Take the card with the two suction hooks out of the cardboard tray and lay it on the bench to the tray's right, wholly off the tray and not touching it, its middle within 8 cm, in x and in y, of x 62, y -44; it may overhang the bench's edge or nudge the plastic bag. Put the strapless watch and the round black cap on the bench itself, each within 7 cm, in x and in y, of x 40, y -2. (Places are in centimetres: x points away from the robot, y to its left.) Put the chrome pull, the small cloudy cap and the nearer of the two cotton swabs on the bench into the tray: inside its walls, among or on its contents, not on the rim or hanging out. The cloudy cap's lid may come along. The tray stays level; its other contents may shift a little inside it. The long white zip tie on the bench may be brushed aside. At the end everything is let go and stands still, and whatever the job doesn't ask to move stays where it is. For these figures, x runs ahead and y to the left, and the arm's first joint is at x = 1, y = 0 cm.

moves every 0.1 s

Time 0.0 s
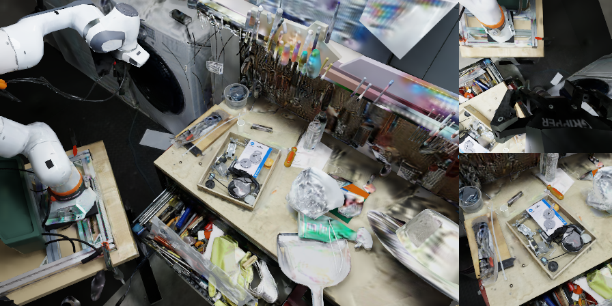C555 R389737493467595501464487592088e326656411

R513504495500502499470
R526508491499504497470
R539511486499506496473
R545513484499506496483
R547514483499506496493
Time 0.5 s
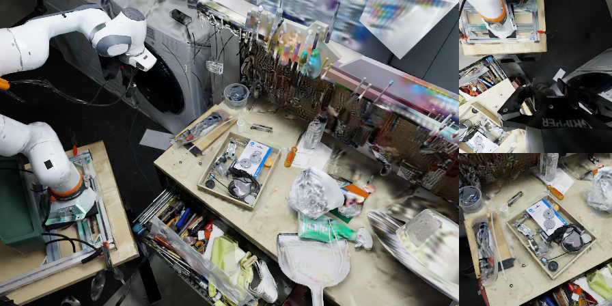C555 R399740490471596502468489594058e328656412

R547514484499506496500
R547513485499506495500
R548512485499506495500
R548511485499505495500
R548510485499505495500
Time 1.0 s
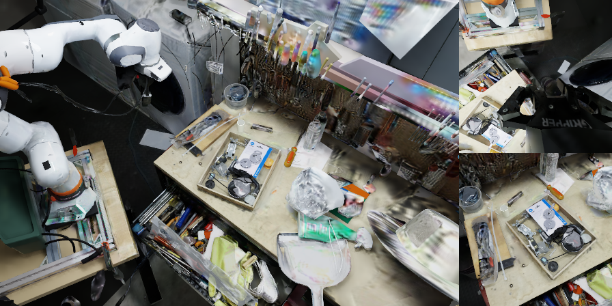C555 R415746483477597503476492597058e334655416

R549510485499505496500
R549510485499505496500
R550510486499505496500
R550511486499505496500
R550511486498505496500
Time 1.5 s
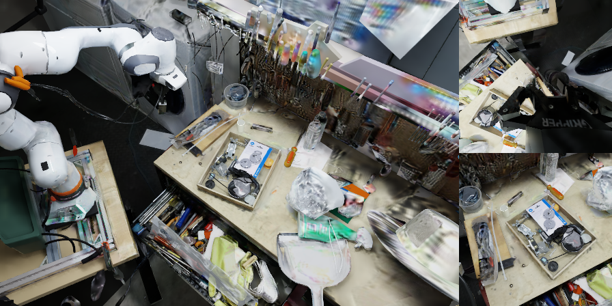C555 R431750478482598503484494598058e341655419

R550511485498505495500
R550510485498506495500
R550510485499506495500
R550510485499507496500
R550511485498507496500
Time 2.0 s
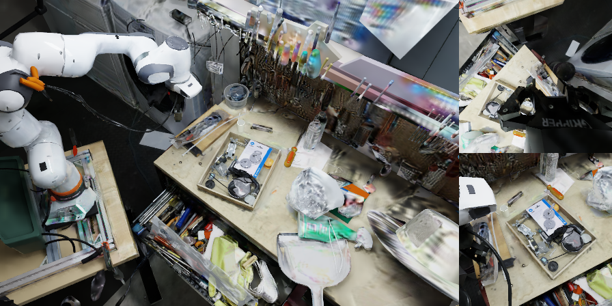C555 R447755472488599503490495599058e350655422

R551511485498507496500
R551512486498507496500
R551512486498507495500
R551512485498507495500
R551512485498508495500
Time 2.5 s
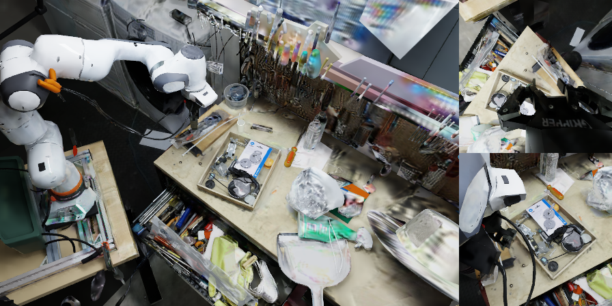C555 R464760466494600503498497600058e360657424

R551511485498508496500
R551511484498508496500
R551511484498508496500
R552512484498508495500
R552512484498507495500
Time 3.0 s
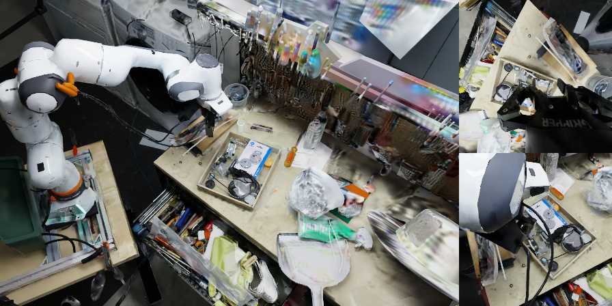C555 R480764460500600502506498600058e371661426

R552511485498507495500
R552511484498507496500
R552511484498508496500
R553511484498508495500
R553511484498508495500
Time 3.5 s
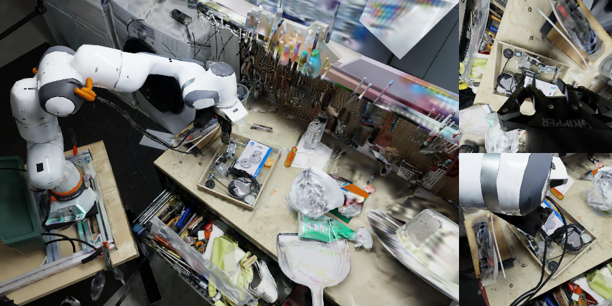C555 R496768454505600500514499599058e382666428

R553511484498507495500
R551510484498507496500
R546509486498506496500
R541507488498506496500
R530505492498504497500
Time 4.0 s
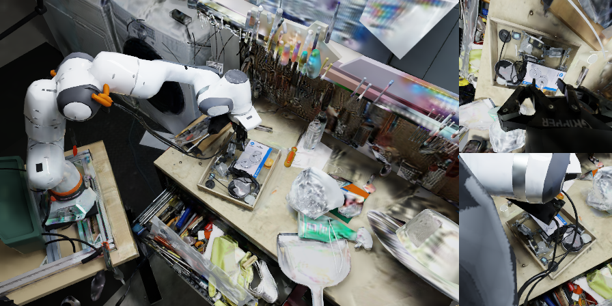C555 R510772449510599499521499598058e391672429

R525503493498504498500
R522502493499503498500
R521501493499503498500
R519502492499503498500
R518502493499503498500
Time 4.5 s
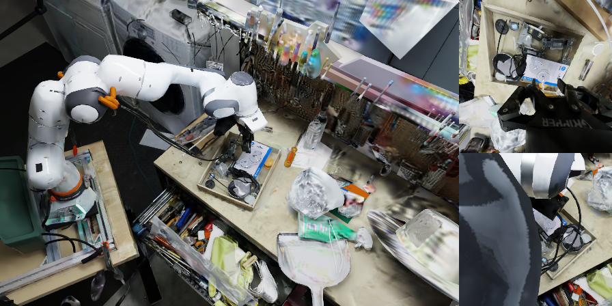C555 R516773447512599498523499597058e395675429

R517502494499503499500
R517502494499503499500
R516502494499503499500
R513502495
R509501495
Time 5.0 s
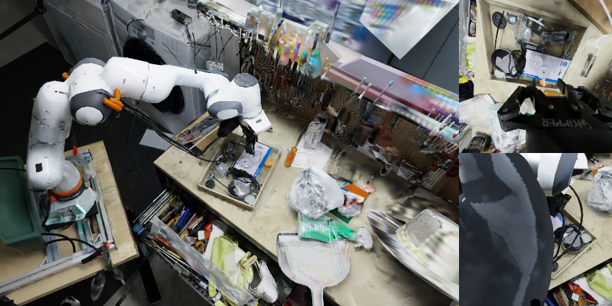C555 R519774446513599497525499597058e397677429

R507500496
R506499496
R505499497
R504499497
R503500497
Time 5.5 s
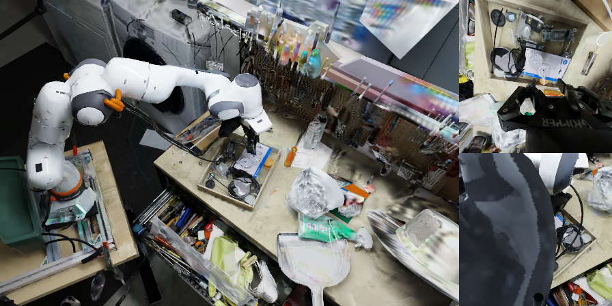C555 R521774446514599497526499597058e398678429

R502500497
hold
hold
R498500500
R498499500
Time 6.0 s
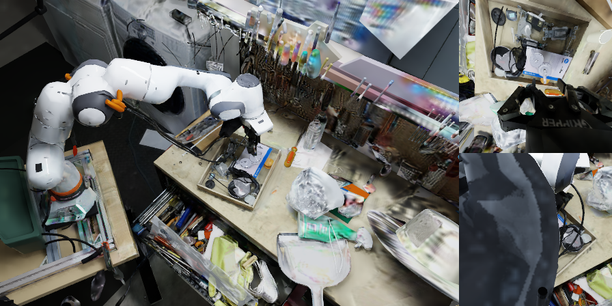C555 R521774445513599496527500596058e398678429

hold
hold
hold
R498508500500500500475
R498516500500499500475
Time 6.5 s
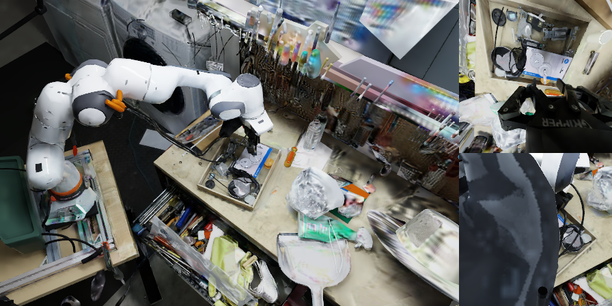C555 R521774445513599496527500596051e399679429

R498516500500499500479
R499520500500499499488
R500519500
R501518500
R501514500501499497500
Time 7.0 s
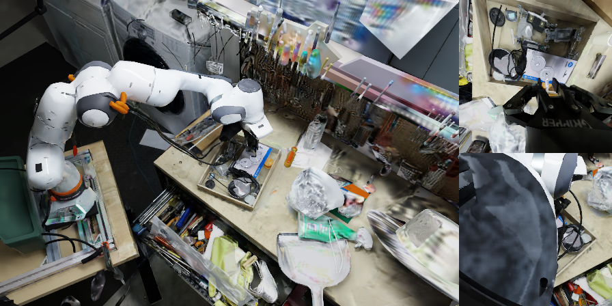C555 R520780445511599496526501596034e400680430

R501512501501499497500
R501511501501499497500
R501511501
R501512501
R501513501
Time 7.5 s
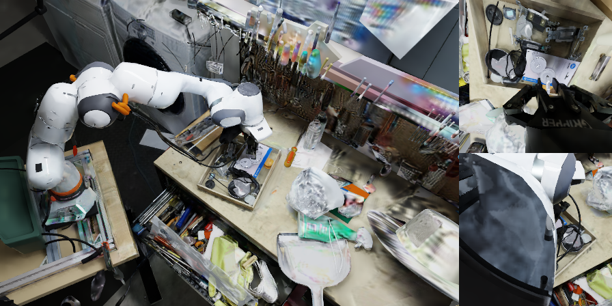C555 R520784445511599496526501596034e401681430

R501510501
R501507501
R501504501
R501502501
hold
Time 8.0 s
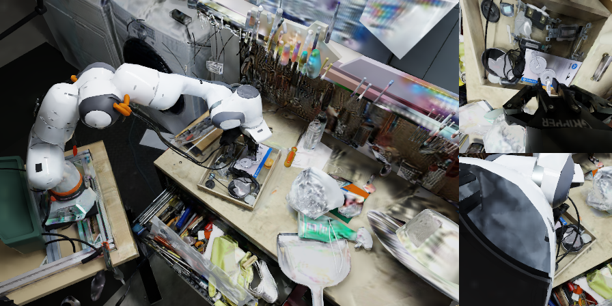C555 R521786445513599496526501597034e401682430

hold
R498499500
R498497500
R498497500
R498496500
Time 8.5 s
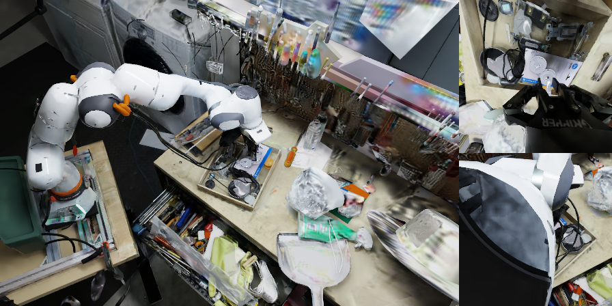C555 R521786445514599496526500597034e401681430

R498498500
R498499501
hold
hold
hold
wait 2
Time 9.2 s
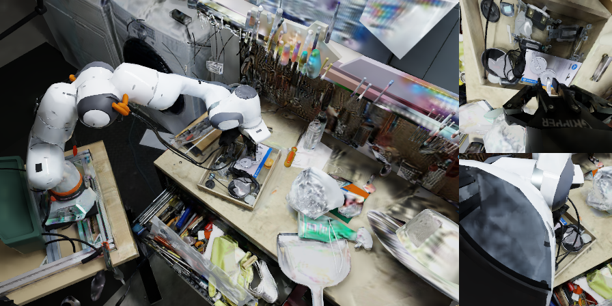C555 R520786445514599496526500597034e401681430

R500500501500500500466
R500500500500500500466
R501500500500500500469
R501500500500500500479
R501500500500500500488
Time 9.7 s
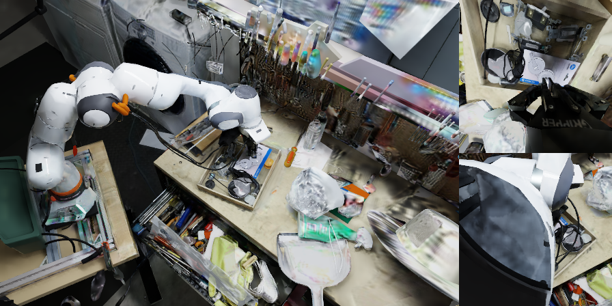C555 R520786445514599496525500597011e401681430

R501500500500500500489
R501500500500500500489
R501500500500500500489
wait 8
R504494506
R507488512
R506480513
R504475511
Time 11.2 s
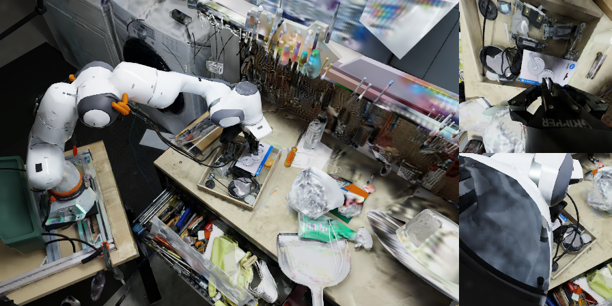C555 R522782447515599497525499597011e400681430

R502476504
R499478497
R497483486499503502490
R496487476499503502490
R497491464499504502490
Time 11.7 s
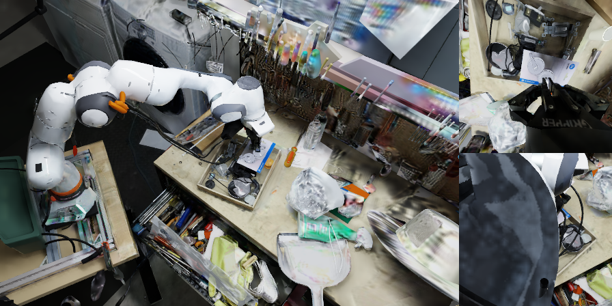C555 R524776445515599497526499597011e400680429

R496495457499504502490
R495497453500504502490
R494498452500504502490
R492498453500503502490
R492498454500503502490
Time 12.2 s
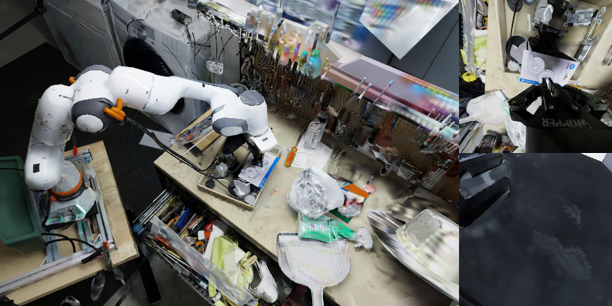C555 R525776427514599496531499595011e400679424

R491497455500503501490
R492497455500503501490
R492497455500504501490
R493498455500504501490
R493498456500503501490
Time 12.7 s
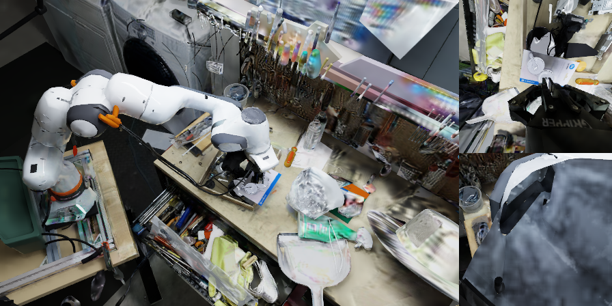C555 R525775409514599496535499594011e400679419

R493499456500503501490
R494499456500503501490
R495499456499503501490
R496500455499504501490
R498500456500504501490
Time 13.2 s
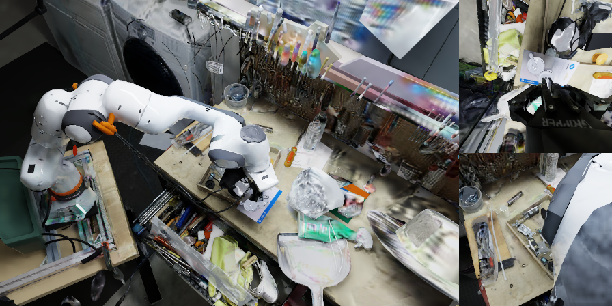C555 R523775391514599495539500592011e400679414

R499501455500504501490
R501501455500503501490
R504504460500503501490
R506508466500503502490
R508513476499502502490
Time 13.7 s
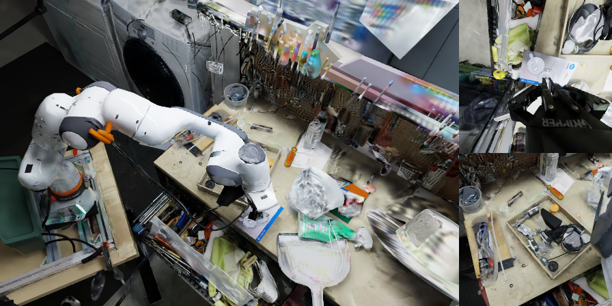C555 R522775375514599495542499591011e401681409

R510517484
R513524495
R515529503
R513523503
R515522507
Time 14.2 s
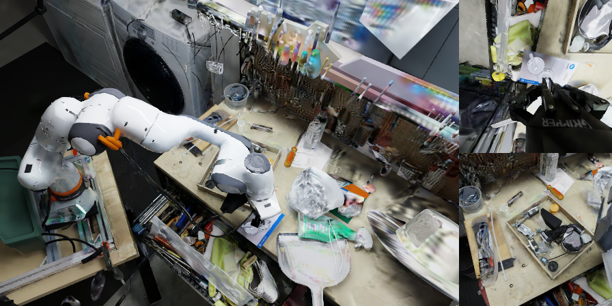C555 R524783374511599495542500591011e406686408

R516520508
R516518509
R515517508
R514514506
R512512505499503498490
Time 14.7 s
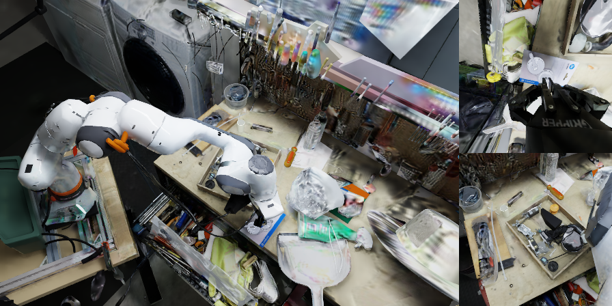C555 R527789377511599495541500591011e409690409

R511511504499503498490
R510511503499503498490
R510511503499503499490
R510512503499503499490
R510510503499502499490
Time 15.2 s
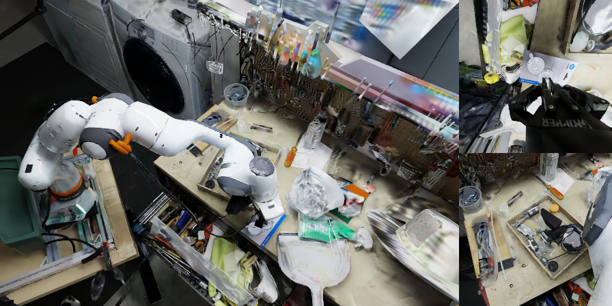C555 R528792377511599495542500591011e410691409

R509507503499502498490
R508505502499502498490
R508503501499503498490
R507502501499503499490
R507502501
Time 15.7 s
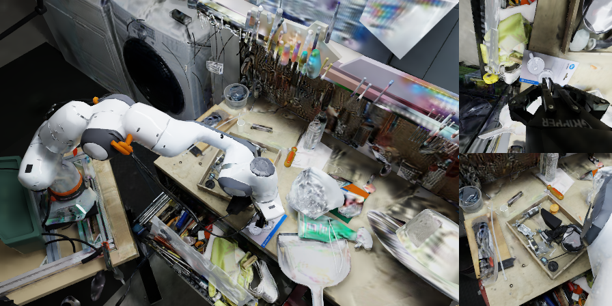C555 R528793378512599495542500591011e410692409

R506502501
R504502500
R502502499
R501501498
R500499497
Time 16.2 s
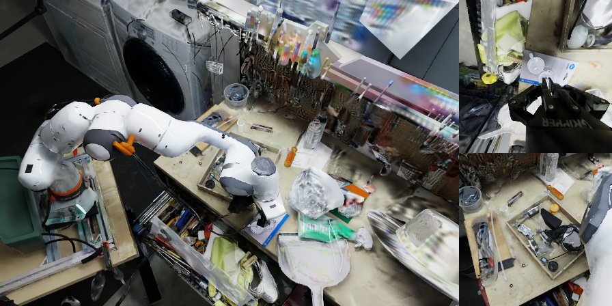C555 R530794379512599495544499590011e411694409

R499499497
R498499498
R498500499
hold
hold
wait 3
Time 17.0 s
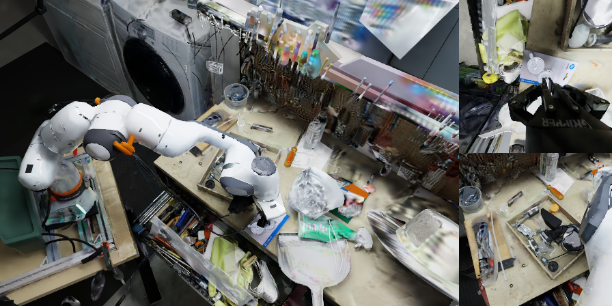C555 R530794378512599494544500590011e411694409

R498500500500499500520
R498499500500499500520
R498498500500500500519
R498497501500500500510
R489488505
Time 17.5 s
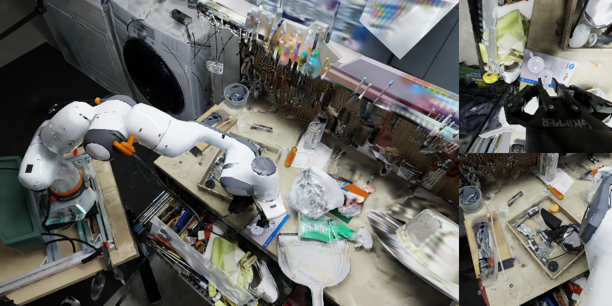C555 R530794378512599494544500590031e411693410

R480479510
R471476516501494501500
R465476521501488501500
R461481525501481502525
R459488527501476502525
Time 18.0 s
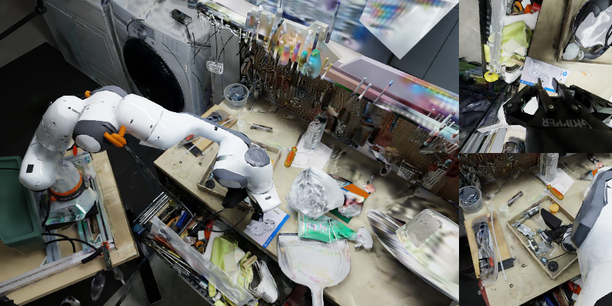C555 R523788383511599494534502594038e406685412

R459492529502473502522
R459495530502471502513
R459495529502470502500
R460494528502470502500
R461493527502470502500
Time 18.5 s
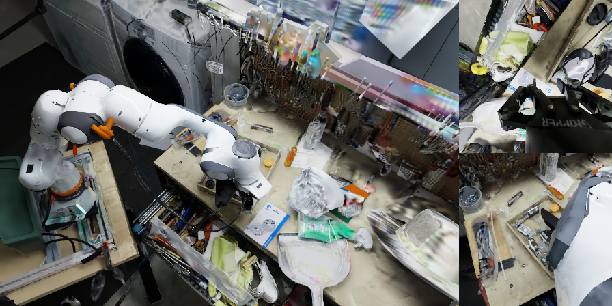C555 R511788393507600499499501600056e398677413

R461492527502470502500
R462492526502470502500
R462493526502470501500
R462493526502471501500
R462493525502471501500
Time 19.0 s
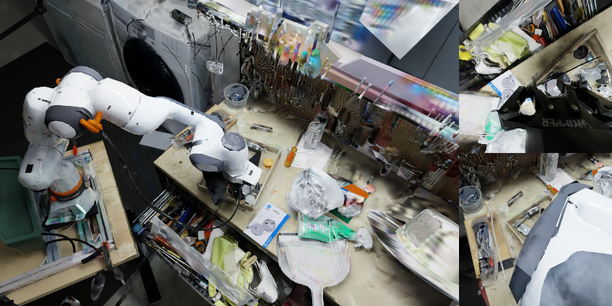C555 R500788403502600502464499593056e391671414

R462492525501471501500
R463492524501470501500
R463492524501470501500
R463492524502470502500
R464492522502472502500
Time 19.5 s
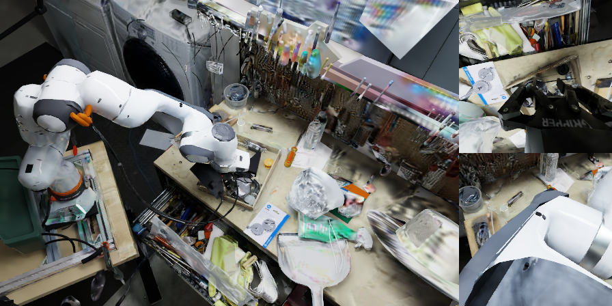C555 R489787412498600503433496575056e385667415

R467492519501475502500
R470492516501479502500
R477492510501485501500
R480492508501488501500
R482492507501489501500
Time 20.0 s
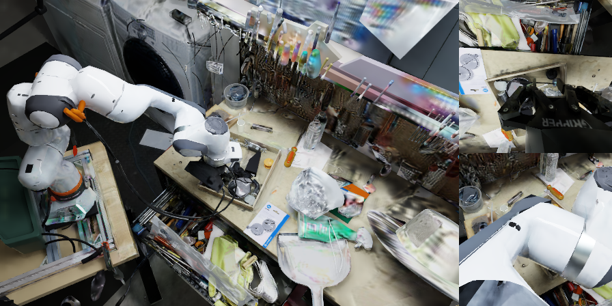C555 R482787417496600503419495559056e380664417

R483493507501489501500
R484493507501490501500
R484493507501490501500
R485492507500491501500
R485492507500491501500
